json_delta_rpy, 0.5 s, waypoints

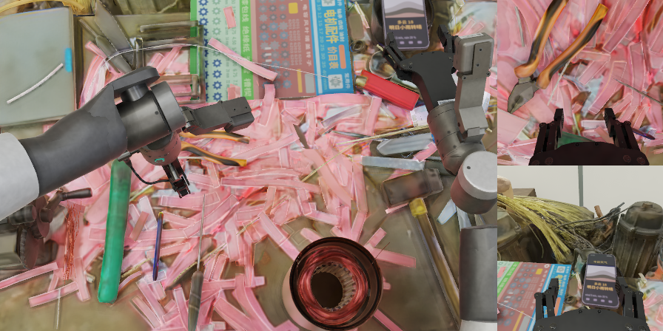R 574 -233 182, 96 13 -26, 13 -99 -2, 72. L 409 145 59, -1 -1 -100, -92 -40 1, 52. Camera 156 36 1020, 26 -1 -97, -4 -100 0

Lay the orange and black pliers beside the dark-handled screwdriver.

{"left": {"position": {"x": 64.3, "y": -15.0, "z": 3.9}, "rotation": {"roll": 0.5, "pitch": -0.7, "yaw": -34.0}, "grip": 0.79}}
